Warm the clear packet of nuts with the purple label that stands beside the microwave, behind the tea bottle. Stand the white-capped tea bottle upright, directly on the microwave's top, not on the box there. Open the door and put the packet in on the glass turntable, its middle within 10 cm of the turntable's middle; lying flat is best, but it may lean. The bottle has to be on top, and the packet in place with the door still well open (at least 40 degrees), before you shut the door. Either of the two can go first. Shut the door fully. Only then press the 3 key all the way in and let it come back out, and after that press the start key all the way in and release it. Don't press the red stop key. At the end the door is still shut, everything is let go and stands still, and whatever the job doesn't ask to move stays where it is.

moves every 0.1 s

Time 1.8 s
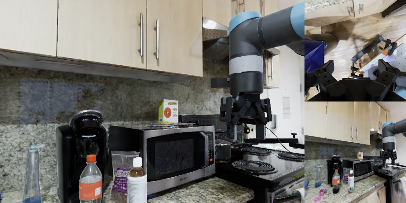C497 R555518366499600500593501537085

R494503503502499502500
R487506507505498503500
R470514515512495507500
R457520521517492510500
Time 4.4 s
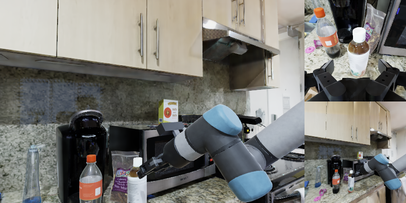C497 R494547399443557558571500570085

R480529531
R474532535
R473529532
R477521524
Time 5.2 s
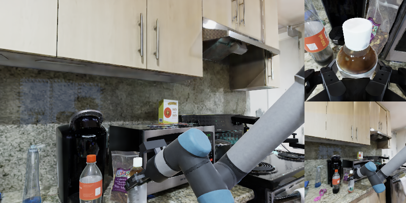C497 R482561413443558558571500570064

R500499502500500500476
R500499502500500500485
R500499501500500500485
R500499501500500500485
R500492501
R500485500
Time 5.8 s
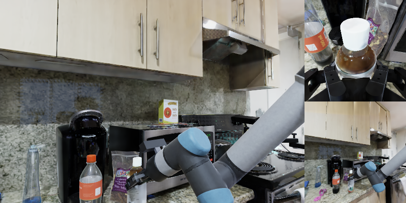C497 R482560414443558558571500570060

R500465501
R500450501501501500490
R500432503501503501490
R500427503501504501490
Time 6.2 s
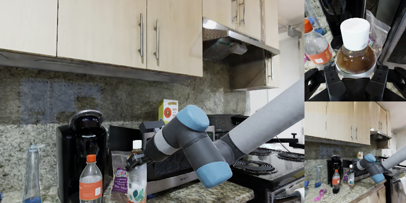C497 R482543415444558559573500569060

R501422505500504501490
R501422504501503500490
R501422504501504501490
R501423504501504501490
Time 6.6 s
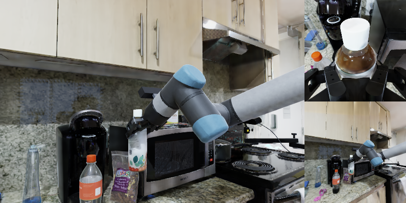C497 R483517417447558562576499565060

R501424507500504501490
R500424510500504500490
R499429523501504501490
R499434534501504501490
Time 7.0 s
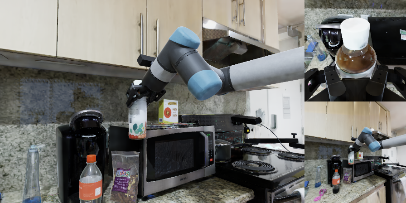C497 R482491422450558565579500561060

R498452552501503501490
R496465561
R495485570
R494494572
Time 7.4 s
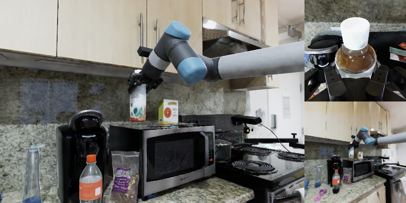C497 R481480444451557566580500560060

R495503573
R494504573
R495505569
R494505565
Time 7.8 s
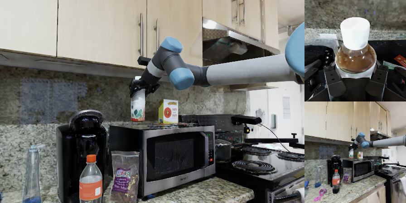C497 R479481470451557566580500560060

R496510547
R497515531
R499518513
R500517507
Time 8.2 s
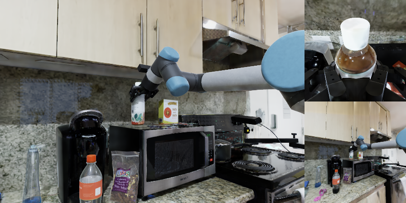C497 R478486480451557566580500560060

R500511502
R500505501
hold
hold
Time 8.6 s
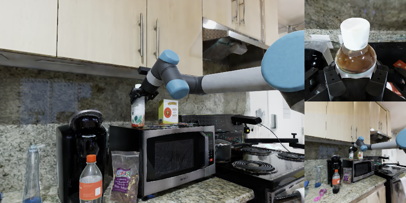C497 R478488481451557566580500560060

R500501501500500500525
R500501501499501500525
R500501501499501500525
R500500500500500500516
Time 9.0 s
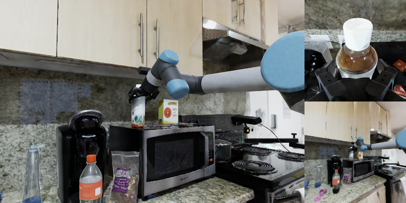C497 R478488481452557566581500559083

hold
hold
hold
R504495495
R507491489
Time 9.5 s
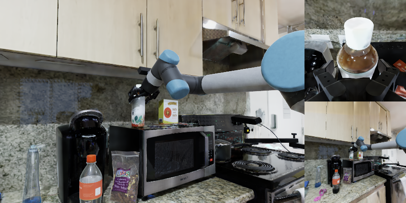C497 R479488480451557566580500559085

R520480476
R531473466499500499500
R550474463497500498500
R562483467495500496500
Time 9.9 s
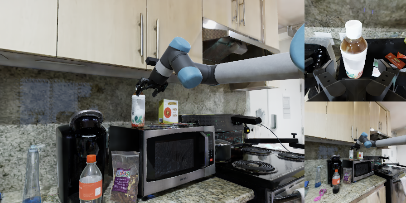C497 R491480469452559565580500559085

R572498478492500495500
R575508486491500493500
R575518495490500493500
R575521498490500492500
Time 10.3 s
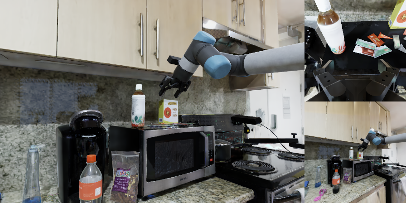C497 R518483465458570557581500559085

R572526503490500493463
R571530506490500492463
R568536512489500492465
R565538515488500491480
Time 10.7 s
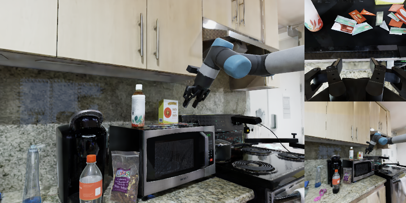C497 R543494468465581547581500559051

R561542521488500492494
R557546524489500492500
R552546525489500492500
R547544524490500492500
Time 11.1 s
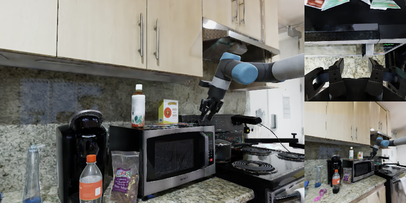C497 R563510476474590536581500559048

R534532518492500494500
R524523513495500497500
R510510505
R505505502
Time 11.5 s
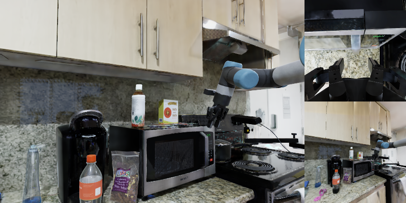C497 R571517480478593530581500559048

hold
hold
R497507504498500498500
R495512507497500497500
R489526515494500495500
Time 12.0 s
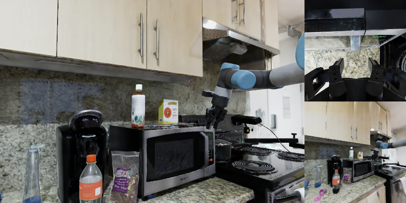C497 R570520482480594528581500559048

R485535520492499494500
R485539520493499495492
R488535515496499497492
R493528508498500499493
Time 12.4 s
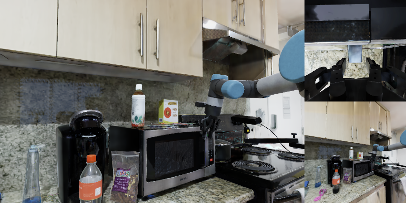C497 R565532488485597521580500560040

R494523506
R497513502
R498506501
hold
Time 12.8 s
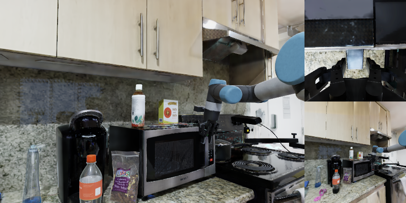C497 R564537489485597520580500560040

hold
hold
R498501499
R498501499
R498500499
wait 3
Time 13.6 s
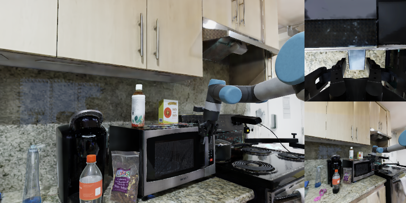C497 R564537489485597520580500560040

R500500500501500500489
R500500500501500500489
R500500500500500500487
hold
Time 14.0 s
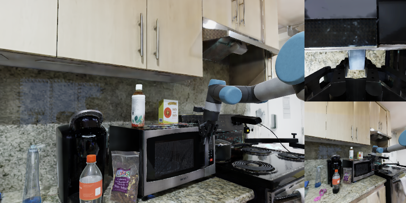C497 R564537489485597520580500560027

R500500500500500500483
R499500499500500501486
R499500499500500501487
R499500499500500500487
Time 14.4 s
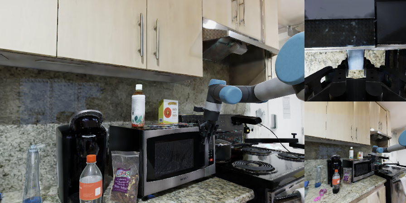C497 R564537489485597520580500559025

hold
hold
hold
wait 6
R503500492500502501490
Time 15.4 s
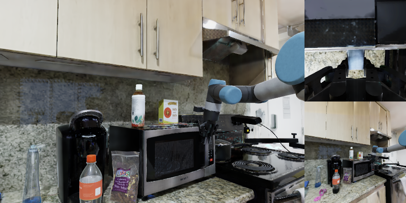C497 R564537489485597520581500559025

R507500485500505501490
R513500471500510500490
R516500463500513500490
R517500456500515500490
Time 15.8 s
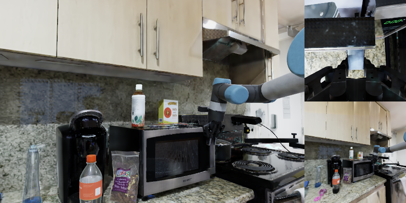C497 R569537479488597522587500549025

R515500456500515501490
R510500463500512500490
R507500471500509500490
R503500485500504500523
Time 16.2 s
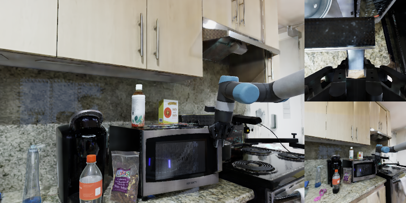C497 R573537467492597523593500535025

R500500493500502501523
R499500499500500501523
R499500499500500500514
hold
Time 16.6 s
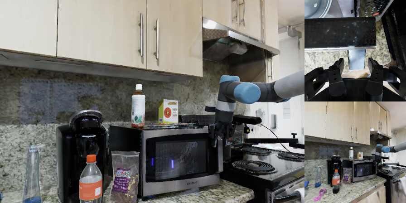C497 R573537466491597523594500535048

hold
hold
hold
R501492500
R501484500
